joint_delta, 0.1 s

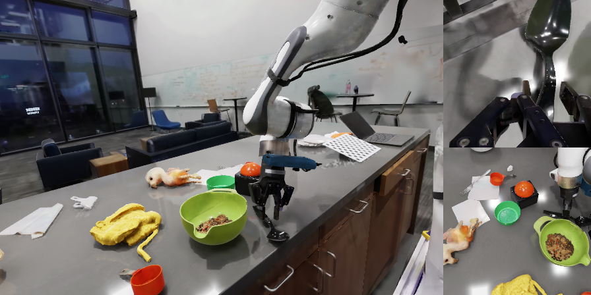R joints 16 -1 -21 -149 27 136 0, 387 22 28, -15 33 -93, 49 84 23, 41. Camera 27 487 397, 74 -62 -25, -66 -75 -8

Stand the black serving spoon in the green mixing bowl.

R506497505488501526501501
